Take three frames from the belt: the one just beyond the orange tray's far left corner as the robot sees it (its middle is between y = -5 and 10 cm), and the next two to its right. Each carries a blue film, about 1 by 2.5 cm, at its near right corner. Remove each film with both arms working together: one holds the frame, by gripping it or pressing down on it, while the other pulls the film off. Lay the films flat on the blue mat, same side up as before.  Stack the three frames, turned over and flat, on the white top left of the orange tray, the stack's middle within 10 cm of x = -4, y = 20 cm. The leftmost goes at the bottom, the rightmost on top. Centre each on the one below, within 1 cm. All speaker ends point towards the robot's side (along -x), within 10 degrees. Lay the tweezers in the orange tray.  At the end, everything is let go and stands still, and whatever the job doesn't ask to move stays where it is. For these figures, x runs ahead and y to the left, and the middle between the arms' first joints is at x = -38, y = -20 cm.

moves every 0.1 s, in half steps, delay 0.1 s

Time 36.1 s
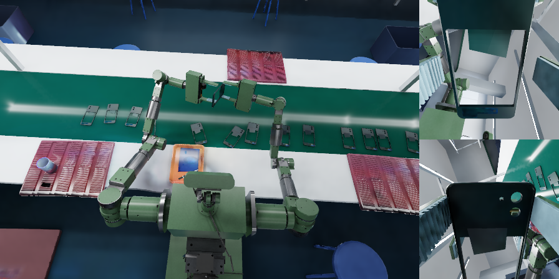C560 R522721451408507539492593465074e597783375 L514716437592493461507406534085e427759395

Re484500499 L510500496
Re482500499 L512498495
L508500498
L506500498
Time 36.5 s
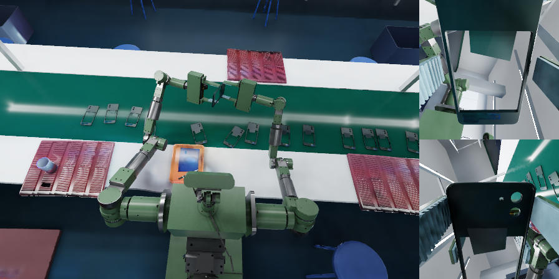C560 R522720451408507539492593465074e596783375 L516715437592493461507406534085e428759395

L506500498e494496502
L504500498500502500472e492496502
L500500500500502500472
L500500500500500500484
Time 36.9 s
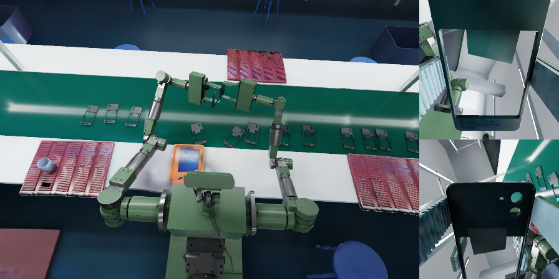C560 R522721451408507540492594466074e596783375 L518716436591492460507407535074e428759395

L500500500500500500485
L500500500502500500485
R500500500500500500514
R500500500500500500513
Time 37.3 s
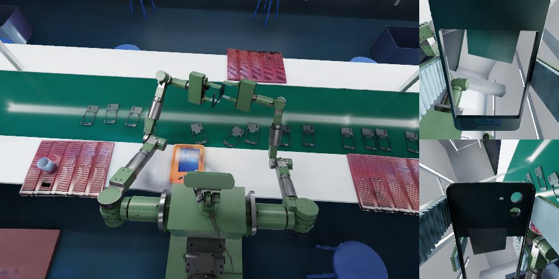C560 R522721451408507540492594466080e596783375 L518716436591492460507406534074e428758395

R500500500500500500506
hold
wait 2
R512488493 L488490505
R523478489 L477482511
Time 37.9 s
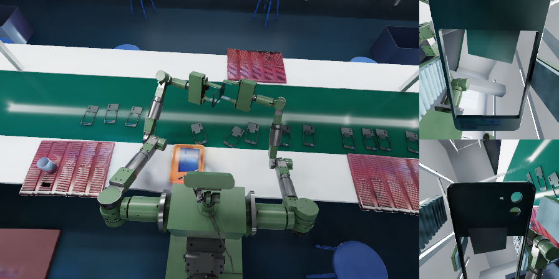C560 R522720450408507539492593465087e596783375 L517715436592493460508406534074e427758395

R516484493 L482486509
R506494500 L494494502
hold
hold
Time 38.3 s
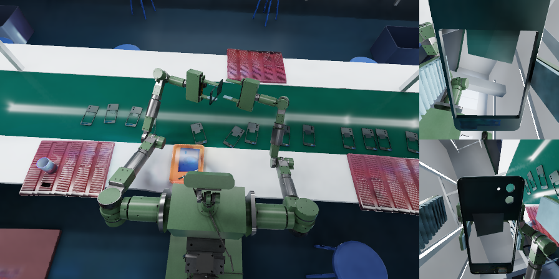C560 R524717449408507539492594466087e597782376 L514713437592493461507406534074e425757396

hold
L496506500500498502490e496506498
L484524499504498508490e482512499
L466548498511496517490e462516500
L448572499515492527490e444524499
L432594495520490535490e430532495
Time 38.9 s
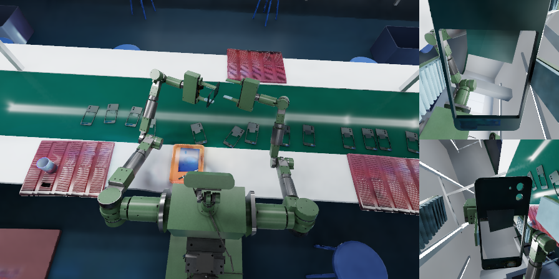C560 R524717449408507539492594466087e597782376 L508722437593506463517405527074e418760395

L416616492522490543490e415534490
L401632485522490549490e403536485
L387644478523490555490e395536479
L376652468521492561490e388534471
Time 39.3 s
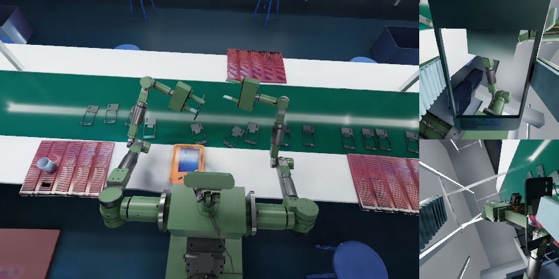C560 R525717449408507539492594466087e597782376 L488748433586544474548414514074e399767392

L366652459521492563490e384530464
L355648449519494563490e384526456
L351640437517496563490e385520450
L350626427517498561490e389514443
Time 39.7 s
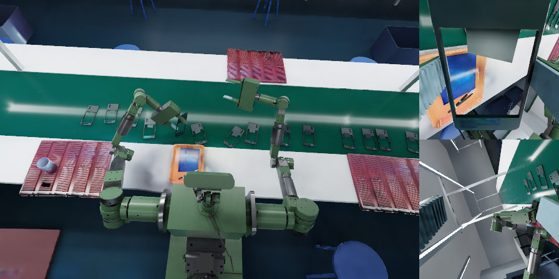C560 R525717449408507539492594466087e597782376 L463775424561577485579439506074e379772385

L352608421515500557490e395508441
L360590419513502551490e403500441
L370572418510502546490e413494442
L384554424510504540490e425490448
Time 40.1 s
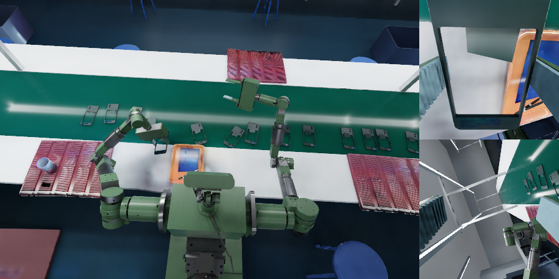C560 R525717449408507539492594466087e597782376 L430798405522597495598478501074e356772373

L402538431508504534490e440488455
L423526442505504528490e454488464
L446516457503504520490e467488474
L469508474502502510490e479492483
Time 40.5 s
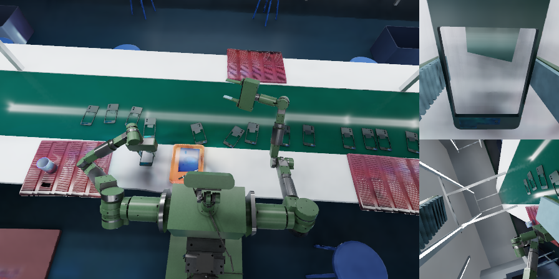C560 R525717449408507539492594466087e597782376 L414804393501600499600499497074e346770365

L488502491e492498492
hold
hold
hold
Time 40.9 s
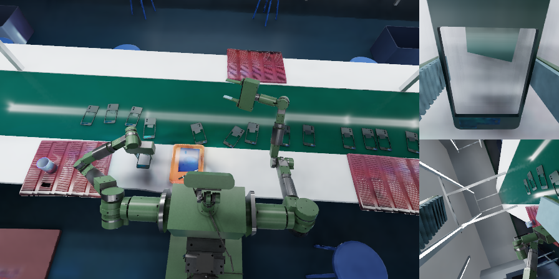C560 R525717449408507539492594466087e597782376 L412805392500600500600500496074e344770364

hold
L500512500
L500524498
L502530496e485494489
L502518496e484482495
L498512500
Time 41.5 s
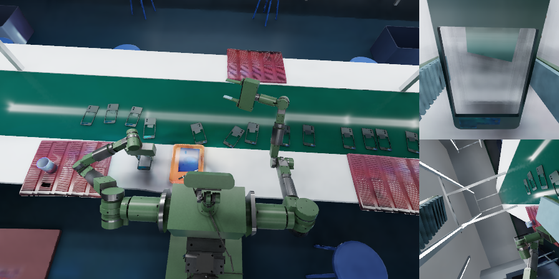C560 R525717449408507539492594466087e597782376 L412809391500600500600500496074e343770362

L498516502
L500516500
L500510500
L500504500500500500514
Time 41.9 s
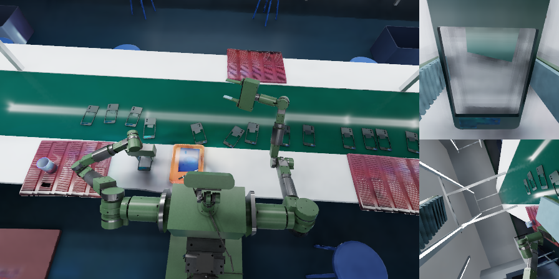C560 R525717449408507539492594466087e597782376 L412812391500600500600500497074e341770361

L500502500500500500513
L500500500500500500506e496492502
Le496490502
hold
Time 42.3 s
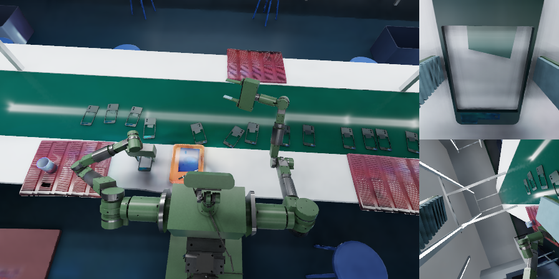C560 R525717449408507539492594466087e597782376 L412812391500600500600500497086e341770361

hold
L500486500
L500472500
L523462513500494500500
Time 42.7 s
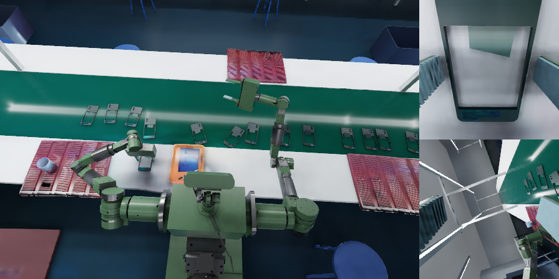C560 R525717449408507539492594466087e597782376 L412810391500600500600500497086e343768364

L547456524500488500500
L560454529500488500500
L558454529500490500500e551464564
L558452529502490500500e547456558
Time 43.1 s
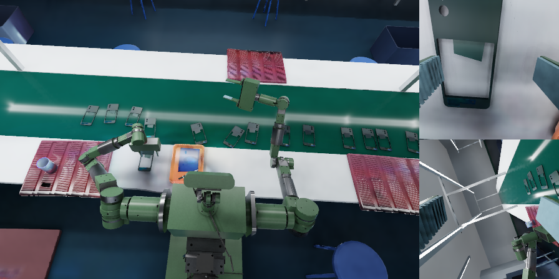C560 R525717449408507539492594466087e597782376 L422801396499600499600501506086e352765374

L558452529502488500500
L535472516
L510490506
hold
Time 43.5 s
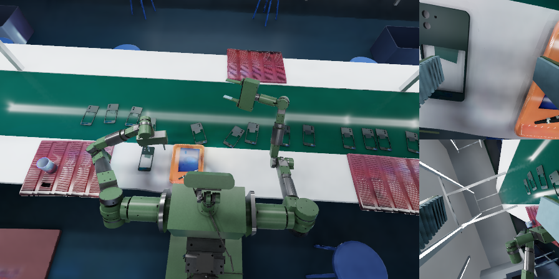C560 R525717449408507539492594466087e597782376 L430795400500600500599500511086e359760381

hold
R498508494498498498500e502500500
R491532484490496491500e512498501
R487564471481496479500e526496501
R490594456472496467500e540494502
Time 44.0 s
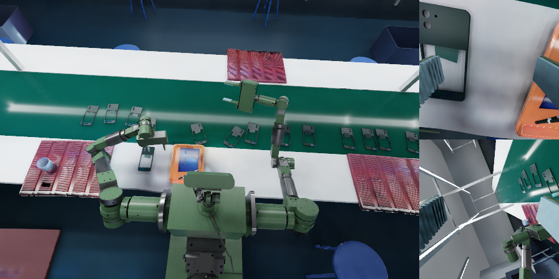C560 R523722447408513537497592460087e599782376 L430795400500600500599500511086e359760381

R501624446464498458500e550492502
R519648441457502450500e558492499
R543664436453510444500e564490497
R571670432451518438500e568488495
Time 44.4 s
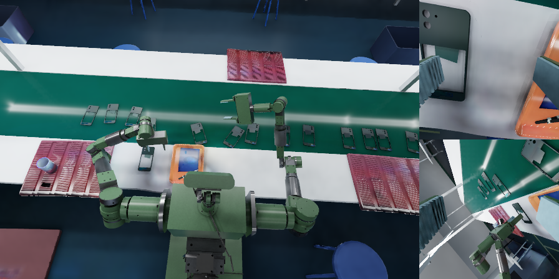C560 R526754433422557526527568432087e611781376 L430795400500600500599500511086e359760382

R599670431451526436500e570488493
R621658430455532436500e570488489
R635638429461534436500e567486487
R637612431467536440500e561486487
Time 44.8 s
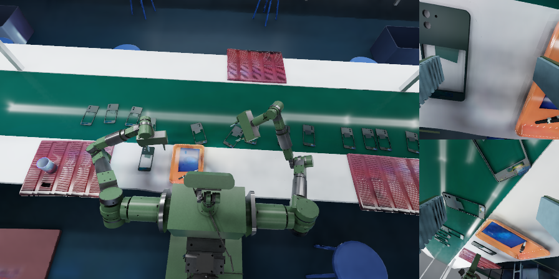C560 R550788417462592512531525408087e625778374 L430795400500600500599500511086e359760382

R631586437473534445500e553488487
R614564446480530455500e543490488
R586542460486524467500e533492488
R551522477493512480500e520494493
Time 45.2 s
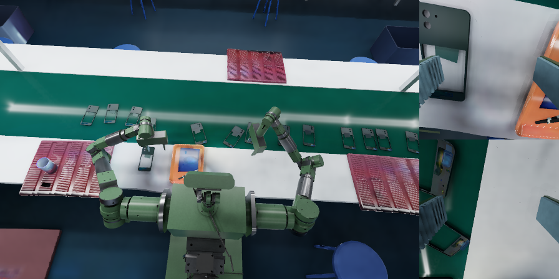C560 R573802406496600501513502401087e634776372 L430795400500600500599500511086e359760382

R520506491498504492500e508498498
R504500498
hold
hold
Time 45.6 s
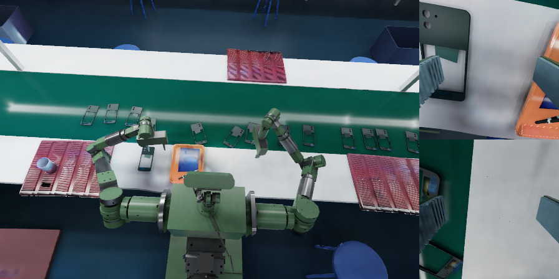C560 R575803405500600500512500401087e636776371 L430795400500600500599500511086e360760382

hold
L508502506e506502502
L531508522498498496500e525506515
L562514543498494494500e551508528
L591520560496490494500e580508540
L616524570496490496500e604506547
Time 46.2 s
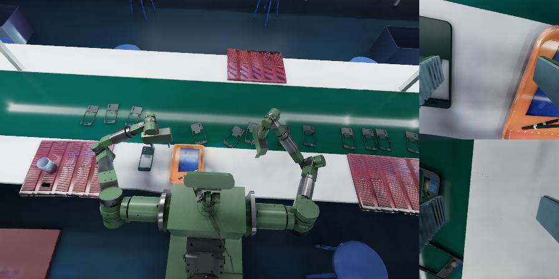C560 R576803405500600500512500401087e636776371 L441798408502600497599498516086e370761386

L632526572498490498500e620502546
L639526567500490498500e630498542
L639526561500492500500e632492534
L631522552500492502500e631484526
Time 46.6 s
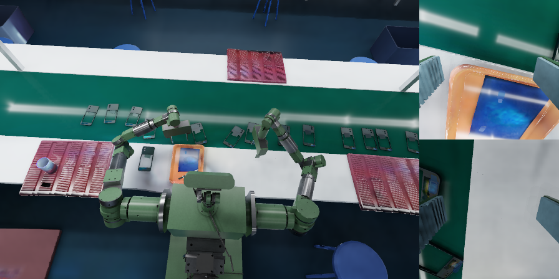C560 R576803405500600500512500401087e636776371 L468804423503600496597498524086e394761394

L618518540502494504500e621482516
L600514529504494506500e603482509
L575510520504496504500e578484502
L545504510e544490500
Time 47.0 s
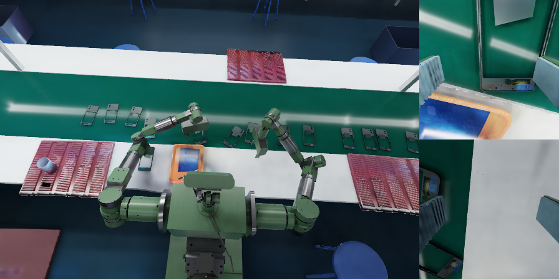C560 R576803405500600500512500401087e636776371 L489807430500600498596500528086e414758397

L516500503e516496499
hold
hold
hold
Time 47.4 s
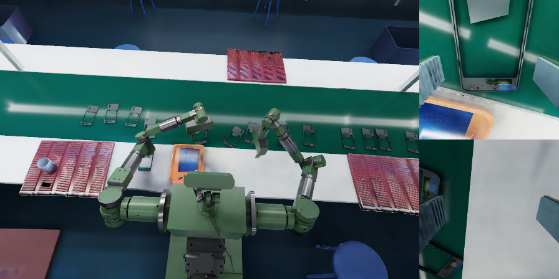C560 R576803405500600500512500401087e636776371 L491807430500600499596500528086e419758397

hold
L502512500
L504524498
L504524498500502500500e517544483
L502522498e523552479
L502524496
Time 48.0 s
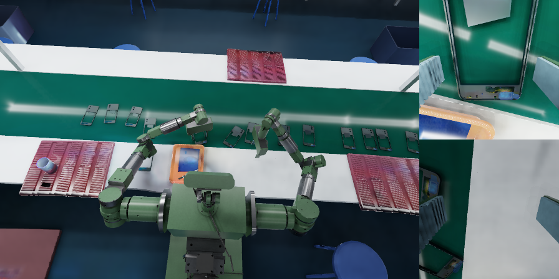C560 R576803405500600500512500401087e636776371 L491812431500600499596500527086e420763395

L502516498
L502510498e519532483
L500504500500500500472e519530485
L502504496500500500472
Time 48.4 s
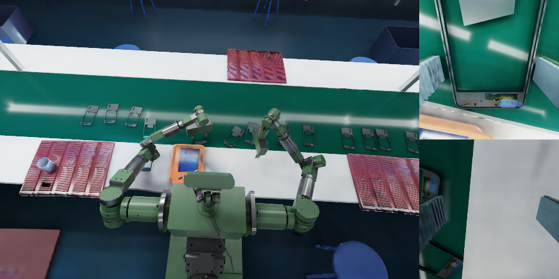C560 R576803405500600500512500401087e636776371 L491814430500600499596500527074e423768393

L502502498500500500484
L500502500500500500484
L500500500500500500484
L500466504
L500432508
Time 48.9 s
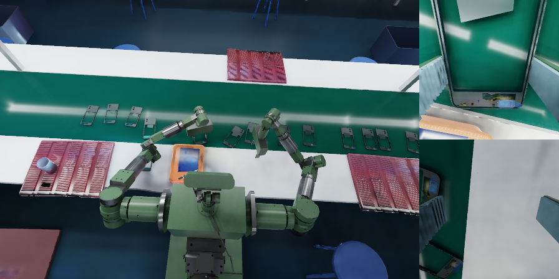C560 R576803405500600500512500401087e636776371 L491812430500600499596501527074e424768393

L517432485500516500490
L532450458500532500490e534492496
L539458448500538500490e538498494
L539458448500536500490
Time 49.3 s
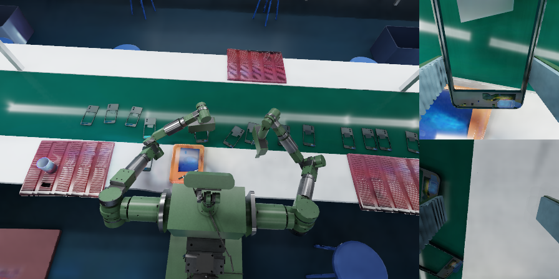C560 R576803405500600500512500401087e636776371 L495801426500600499599500512074e428764394

L523476471500520500490
L506492494
hold
hold
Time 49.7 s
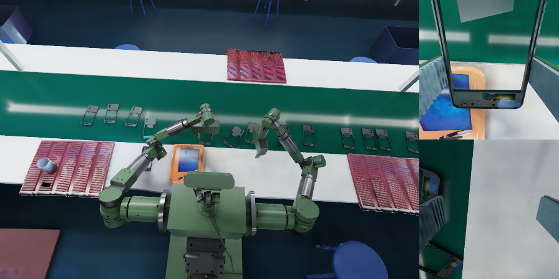C560 R576803405500600500512500401087e636776371 L500796420500600499600500499074e432762393

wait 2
L502502498500504500490e500502500
L506504494500510500490e504502498
L509506490500520500490e508506496
L515510483500530500490e512508493
L519512479500538500490e516510493
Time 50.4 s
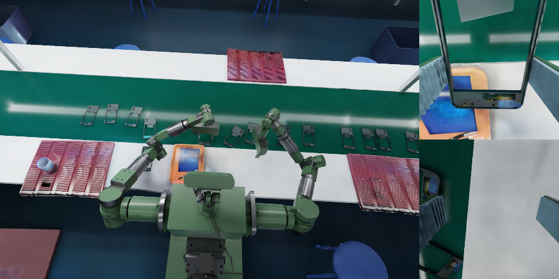C560 R576803405500600500512500401087e636776371 L501798419500600499599500485074e433763393

L523514475500544500490e518510491
L527514471500550500490e520512491
L528514469500554500490e521512489
L528516467500556500490e523514487
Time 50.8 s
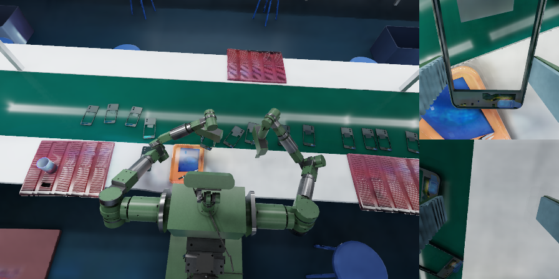C560 R576803405500600500512500401087e636776371 L506801413499600499587500450074e436766391

L528516465500558500490e523514487
L530516462498560500490e523514487
L528514465498558500490e523512487
L528512465500554500490e521512487
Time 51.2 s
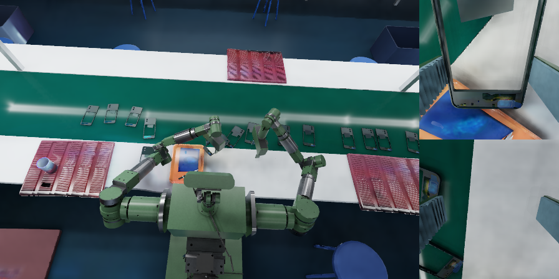C560 R576803405500600500512500401087e636776371 L512804406499600499557500418074e441769388

L524510467500552500490e519512487
L523510471500548500490e517510487
L521508475500540498490e513510489
L517506479500532498490e512508491
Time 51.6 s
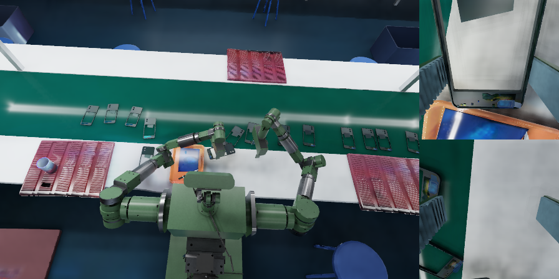C560 R576803405500600500512500401087e636776371 L516806400499600499524500403074e445770386

L511504483500524500490e510506494
L507502490500514500490e506502496
L504500496e502502498
hold
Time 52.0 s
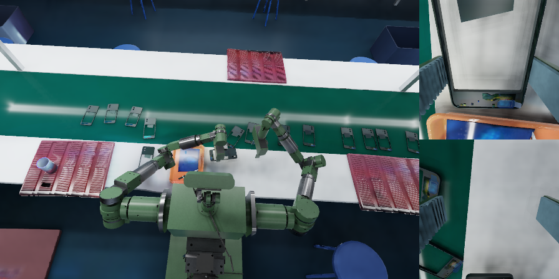C560 R576803405500600500512500401087e636776371 L518806397500600499513500401074e446771385

hold
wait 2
L500514500
L500526500
L500526500
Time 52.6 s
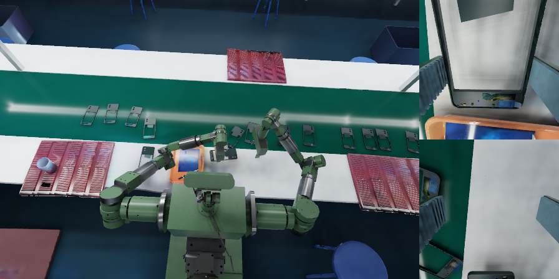C560 R576803405500600500512500401087e636776371 L519808397500600500512500401074e446772384

L498524500
L500522500
L500516500
L500510500e505516488
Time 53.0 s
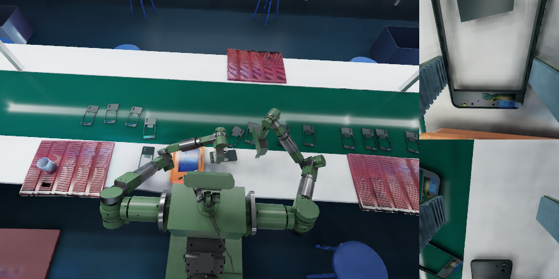C560 R576803405500600500512500401087e636776371 L519812397500600500512499401074e445775383

L500504500500500500514e506514490
L500502498500500500513
L500500500500500500507
hold
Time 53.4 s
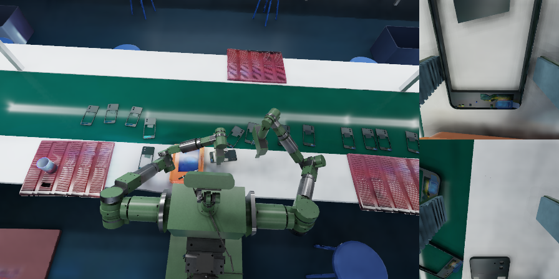C560 R576803405500600500512500401087e636776371 L519813397500600500512500401086e446776382

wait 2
L500486500
L500472500
L483468487500500500460
L471470473500500500460
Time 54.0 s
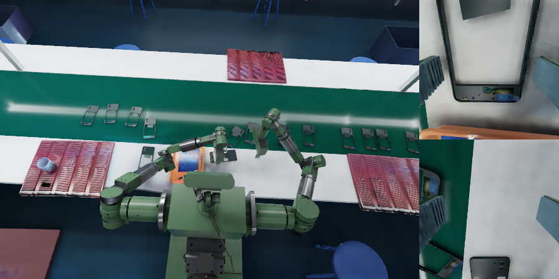C560 R576803405500600500512500401087e636776371 L518810397500600500512500401078e446776383

L466472468500500500460
L462474470500500500470
L479486483500456500482e486502505
L494496496500410500493e498504498
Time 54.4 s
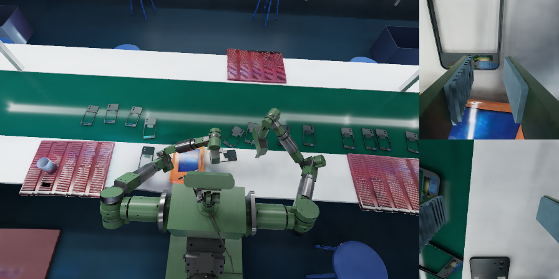C560 R576803405500600500512500401087e636776371 L511804390500600500527500404025e444778382

L498500500500398500500
L500500500500398500500
L502500498500400500500e509510490
L502500498500400500500e504502496
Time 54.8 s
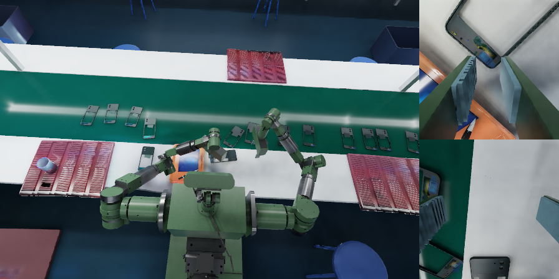C560 R576803405500600500512500401087e636776371 L511804390500600500582500443023e446781379

L500500500500400500500
L500500500500398500500
L502500498500442500500e506506492
L502500498500488498500e490494508
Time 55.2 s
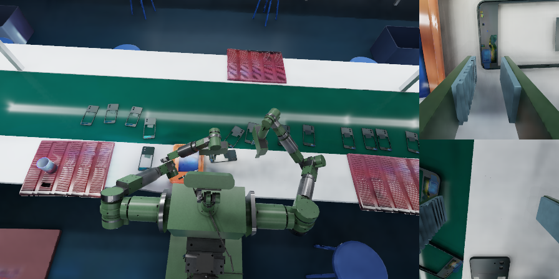C560 R576803405500600500512500401087e636776371 L511804390499600499599501512023e449783376

hold
hold
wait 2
R458506500e469502514
R361514493498502502500e394506541
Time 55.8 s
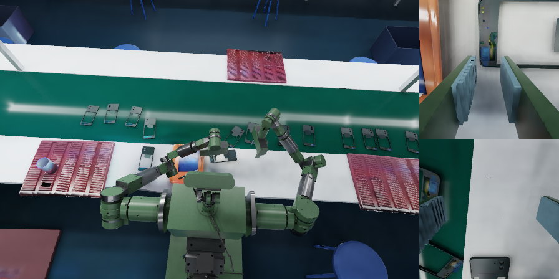C560 R574803405501600500510500401087e629776373 L511804390500600500599500513023e448783377

R291518476e334504552
R322512471500498500500e358500537
R417502482e431498515
R484500497
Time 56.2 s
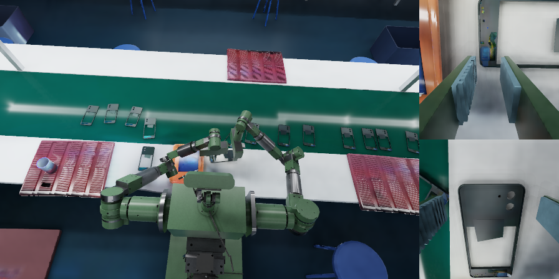C560 R541806400500600500511500401087e610776379 L511804390500600500599500513023e448783377

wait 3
R500506500 L500504500
R500514500 L498508500
R500514500 L498508500e475480525
R500514500 L498508500e470472534
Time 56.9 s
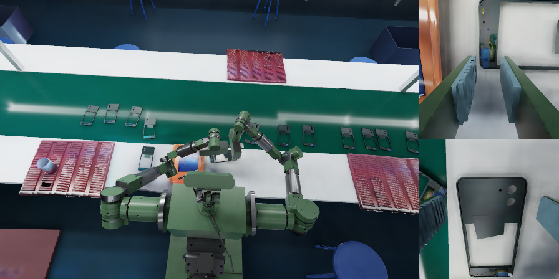C560 R541808401500600500510500401087e609777379 L511805390500600499599500513023e446782378

R500512500e492520490 L496504504
R500512500e491520488 L498504502
R500508498 Le487484517
R500506498 L500506500500502500500e483480519
